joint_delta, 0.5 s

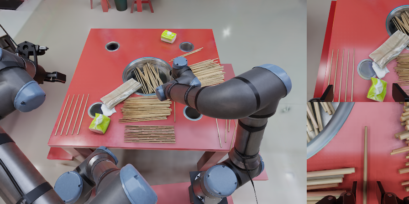R joints -64 -111 -112 -46 90 30, 544 -194 22, 0 0 -100, -9 -100 0, 32. L joints -45 -54 -110 -86 70 42, 378 361 419, 47 -1 -88, -2 -100 0, 88. Camera -116 -46 989, 54 -1 -84, -4 -100 -2

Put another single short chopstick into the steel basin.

R500493494513500500468
